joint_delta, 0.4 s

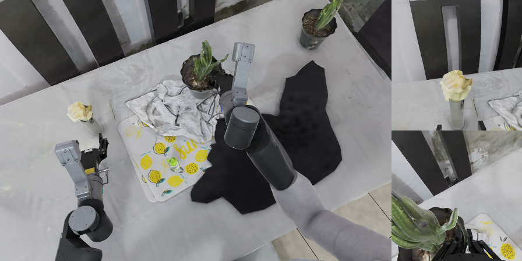R joints 22 2 -17 -105 56 41 -73, 573 -182 202, 80 -23 -55, -43 -87 -26, 8. L joints -14 46 30 -107 -57 26 26, 560 228 141, 89 -13 -43, -15 -99 0, 61. Camera 194 68 973, 31 -14 -94, -42 -91 0

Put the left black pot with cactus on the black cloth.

R551510598609441450515492 L498500501501501500500501
